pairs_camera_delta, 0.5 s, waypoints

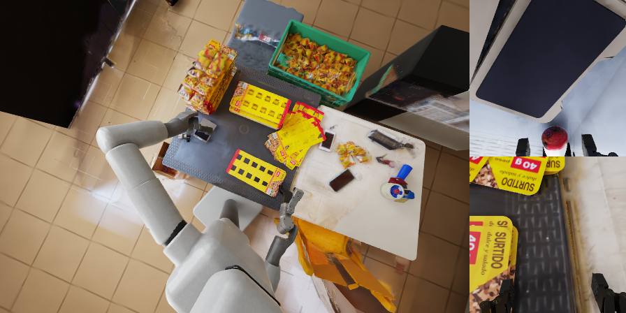R 325 182 950, 32 -61 73, 92 38 -9, 72. L -291 -130 976, -30 11 95, 7 99 -10, 48. Camera 983, 0 -9 -100

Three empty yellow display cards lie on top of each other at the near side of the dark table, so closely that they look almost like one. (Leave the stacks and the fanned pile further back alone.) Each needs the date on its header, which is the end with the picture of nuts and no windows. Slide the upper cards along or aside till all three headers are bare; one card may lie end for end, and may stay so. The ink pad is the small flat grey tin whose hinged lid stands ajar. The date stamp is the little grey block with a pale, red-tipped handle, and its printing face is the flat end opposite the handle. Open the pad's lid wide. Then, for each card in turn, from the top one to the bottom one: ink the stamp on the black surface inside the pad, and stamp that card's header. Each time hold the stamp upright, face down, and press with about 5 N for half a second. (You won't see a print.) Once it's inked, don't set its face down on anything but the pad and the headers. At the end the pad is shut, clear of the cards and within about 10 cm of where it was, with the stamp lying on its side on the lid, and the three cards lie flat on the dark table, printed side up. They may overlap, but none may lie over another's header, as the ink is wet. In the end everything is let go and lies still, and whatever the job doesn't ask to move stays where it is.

R: position x=-2 y=-1 z=+0 | L: position x=+0 y=-1 z=+4 rotation rx=+0.4 ry=-0.3 rz=+0.4 grip=-48
